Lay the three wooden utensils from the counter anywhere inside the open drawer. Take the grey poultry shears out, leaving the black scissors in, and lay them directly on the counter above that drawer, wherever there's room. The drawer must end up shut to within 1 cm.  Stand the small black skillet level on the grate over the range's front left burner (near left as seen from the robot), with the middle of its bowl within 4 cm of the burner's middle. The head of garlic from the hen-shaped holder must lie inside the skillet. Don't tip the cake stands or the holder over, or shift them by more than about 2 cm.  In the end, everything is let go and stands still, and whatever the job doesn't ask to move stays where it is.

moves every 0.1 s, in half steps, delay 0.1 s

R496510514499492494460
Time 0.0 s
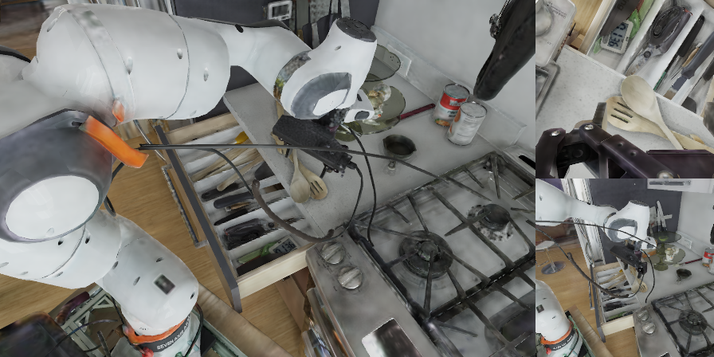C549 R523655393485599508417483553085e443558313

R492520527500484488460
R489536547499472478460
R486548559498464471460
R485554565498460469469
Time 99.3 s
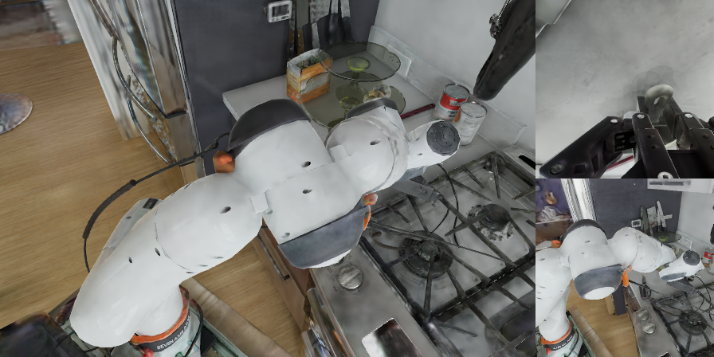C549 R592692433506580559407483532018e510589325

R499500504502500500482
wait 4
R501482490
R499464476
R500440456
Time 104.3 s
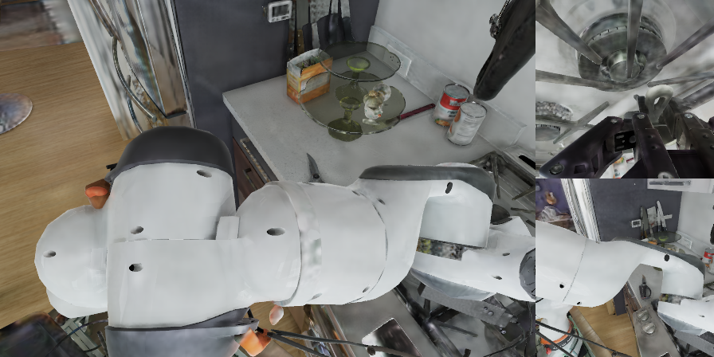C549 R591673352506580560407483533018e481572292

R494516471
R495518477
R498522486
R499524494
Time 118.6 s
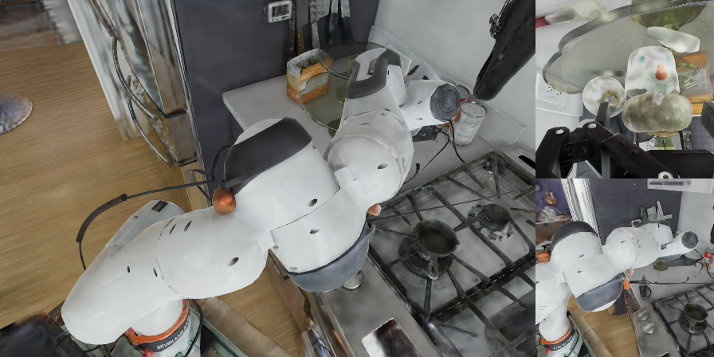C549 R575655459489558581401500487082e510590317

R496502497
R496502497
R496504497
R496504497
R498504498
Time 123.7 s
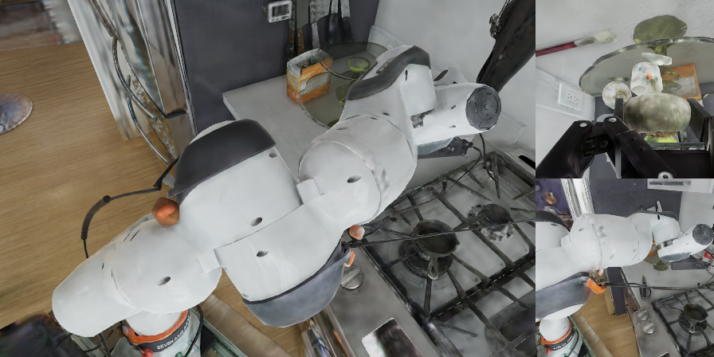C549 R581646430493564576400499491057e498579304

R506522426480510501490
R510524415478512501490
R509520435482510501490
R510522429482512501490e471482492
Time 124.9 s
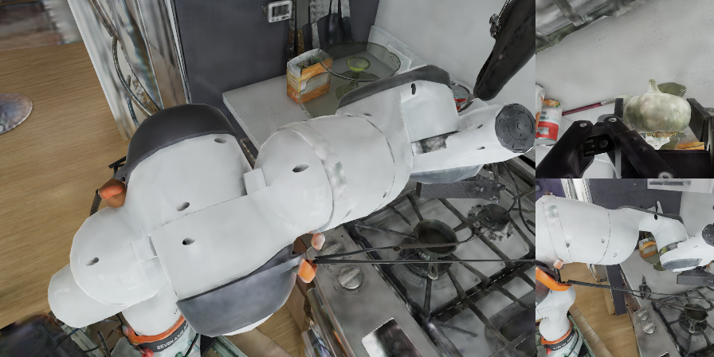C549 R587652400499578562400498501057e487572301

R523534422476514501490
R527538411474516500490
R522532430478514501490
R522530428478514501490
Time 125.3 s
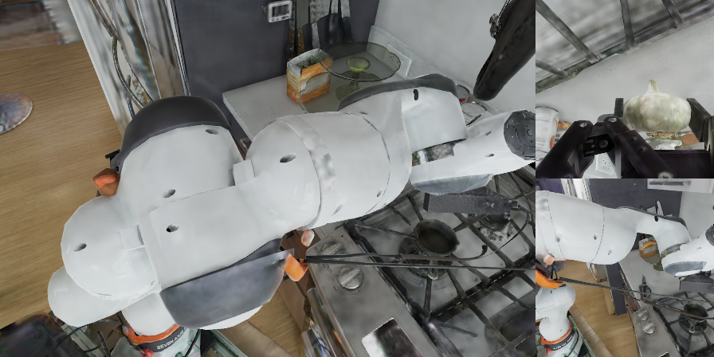C549 R590657388502584555400498506057e485570302

R525532423476514501490
R529534411474516500490e497498506
R524526431478514501490e500500502
R526528433480514501490
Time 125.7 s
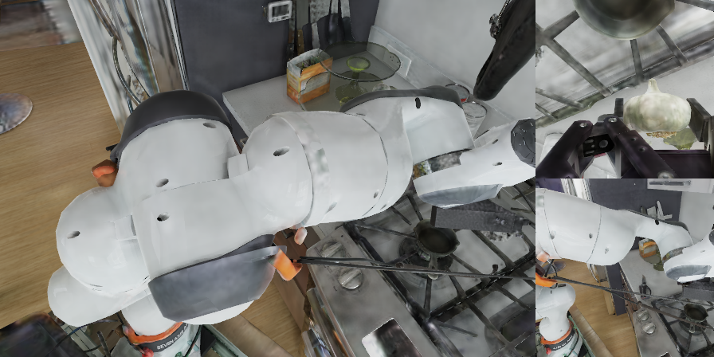C549 R593661377504589546401499510057e484570303

R528532429480514501490
R530532430480514501490
R528538443482512501490
R526542461486510500490
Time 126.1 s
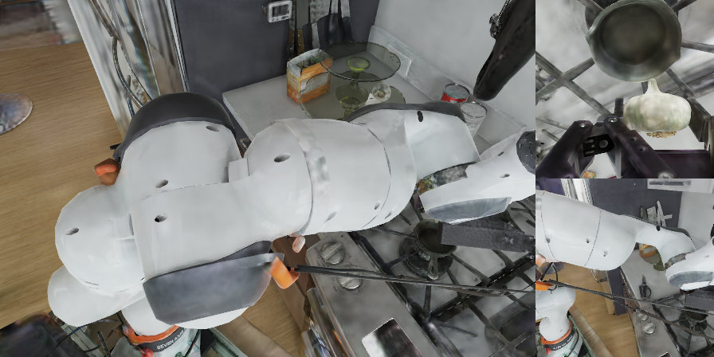C549 R595665368505592540401499514057e484570302

R519530480490508501490
R519532495492508499490
R518534501494508497490
R520536503496508497490
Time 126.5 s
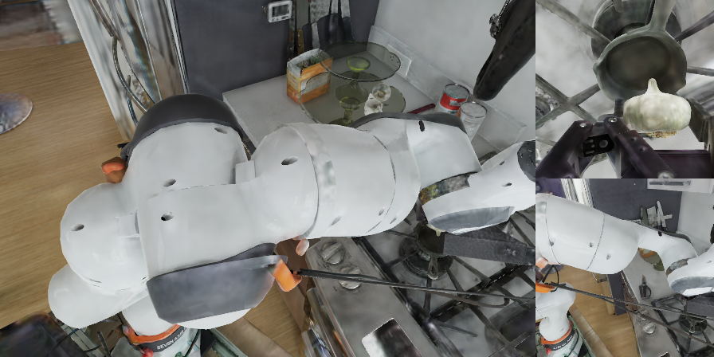C549 R596670364504593535401499516057e485571303

R520532505498506498490
R519532507498506498490
R519532509501506496490
R519534509501506496490
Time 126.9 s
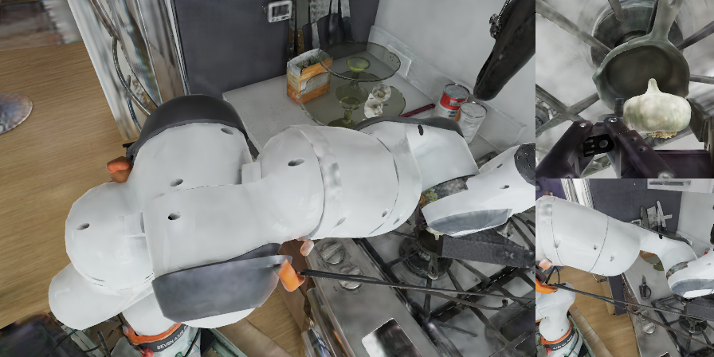C549 R596672363504594534401498516057e486571303

R519534511501506496490
R517536510501506496490
R517532510501506496490
R517526510501506496490
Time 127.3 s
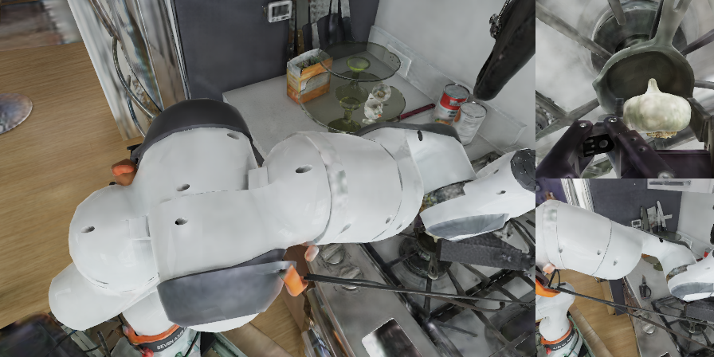C549 R596675363504594534401499516057e487572302

R517522510501506496490
R519518511501506496514
R517516508501506496510
R513514510500506498510
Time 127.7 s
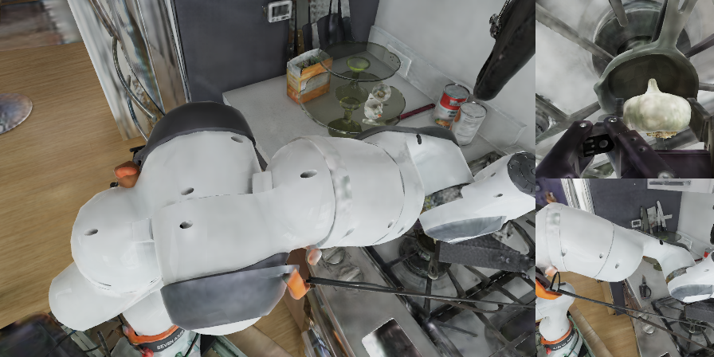C549 R597677364506594534401500517063e488573302

R509510505
R506506503
hold
R502498498
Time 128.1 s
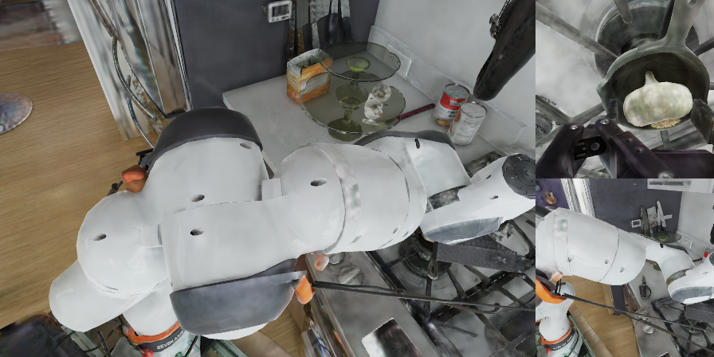C549 R598679365506594534402500519067e490574301

R502496498
R502496498
R502496498
R502496498
R500496498
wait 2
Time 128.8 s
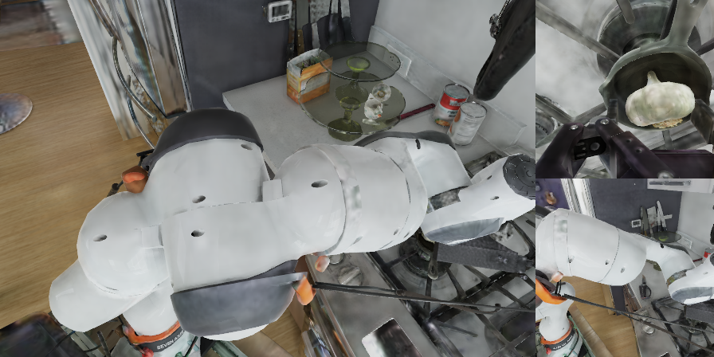C549 R598678364507594534402500519067e489574301

hold
R496468487
R493436475
R487398452
R478372430
R472378423
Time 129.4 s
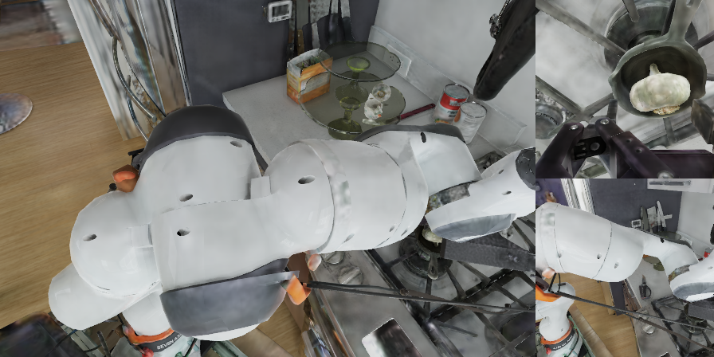C549 R599668360508593535402500521067e485571301

R468394427
R470436455498494502500e452472513
R473470480498494502500e471484508
R476492499500494502500
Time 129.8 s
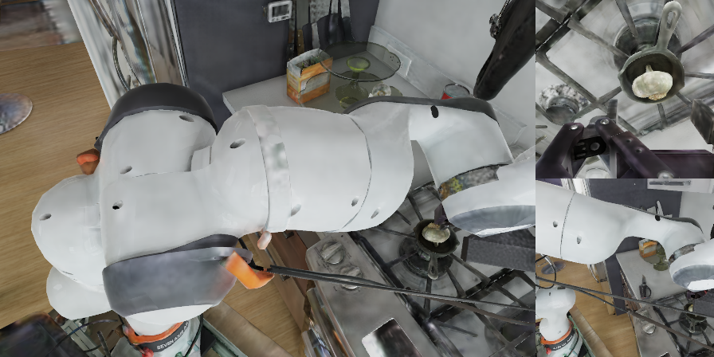C549 R598655351509594533402501521067e478567302

R479502505502494502500
R479504503501494504500
R480506501501494504500
R484504500
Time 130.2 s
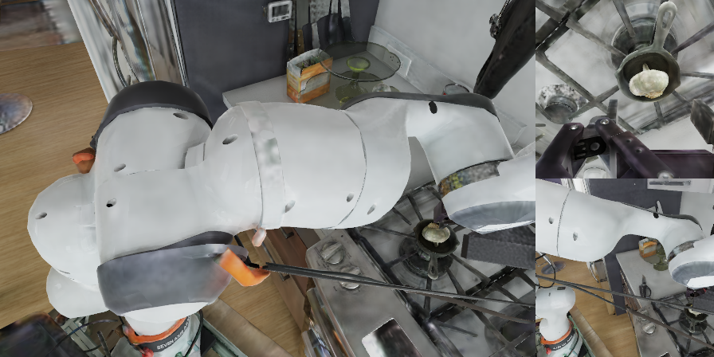C549 R597654351508594533402501520067e477566302

R490504501
R494502501
R498500502
R500500502
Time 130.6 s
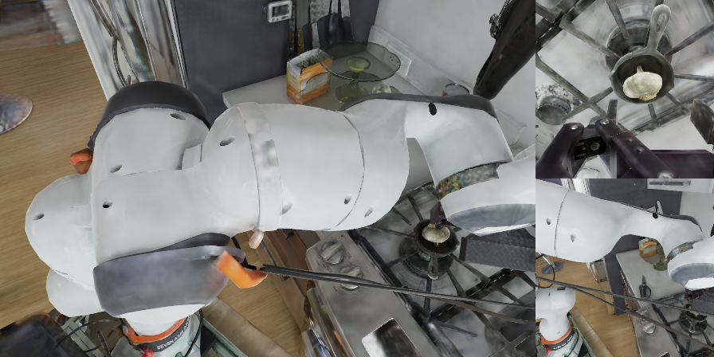C549 R595654351506594534402500518067e477566302

hold
hold
hold
hold
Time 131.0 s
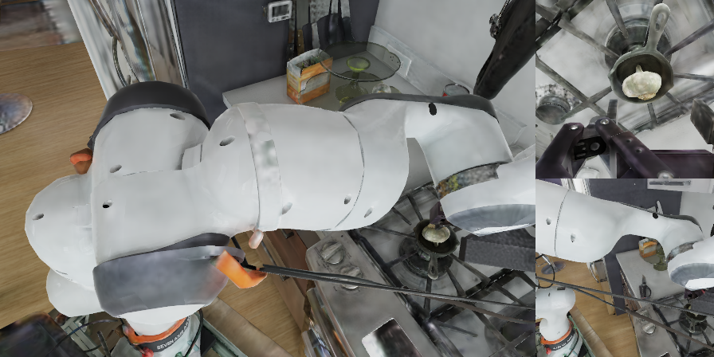C549 R595654351506594534402500518067e477566302

hold
hold
hold
hold
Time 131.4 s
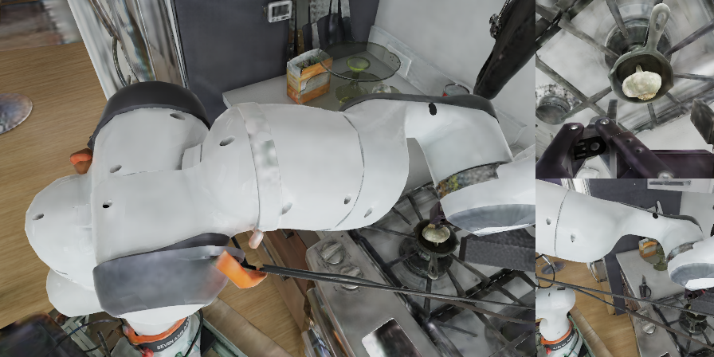C549 R595654351506594534402500518067e477566302

hold
hold
hold
hold
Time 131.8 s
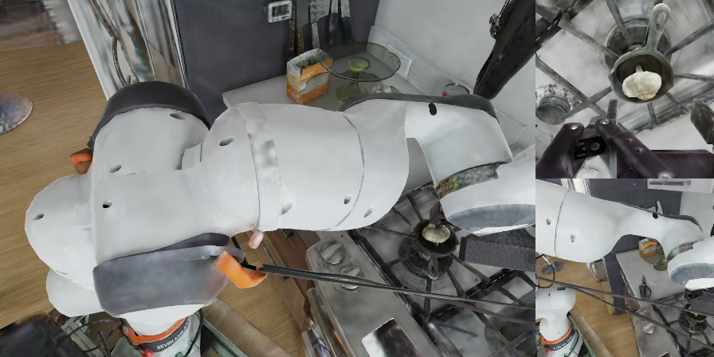C549 R595654351506594534402500518067e477566302

done
